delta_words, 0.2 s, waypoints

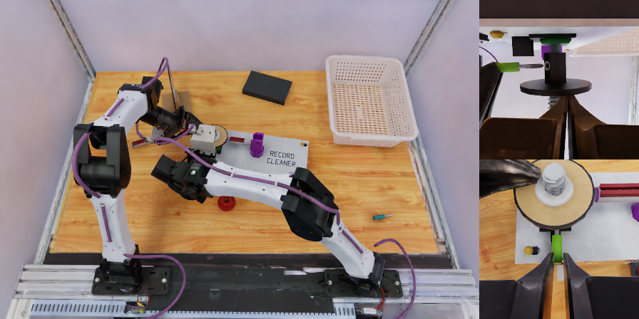R -86 846 489, 18 43 88, 98 -2 -19, 10. L -104 829 573, 74 67 0, 2 -3 100, 0. Camera 974, 0 87 50, 100 0 0

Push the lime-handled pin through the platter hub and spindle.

R right 0 close 10 L left 10 down 13 near 9 tipnear 2 ccw 1 tipleft 2
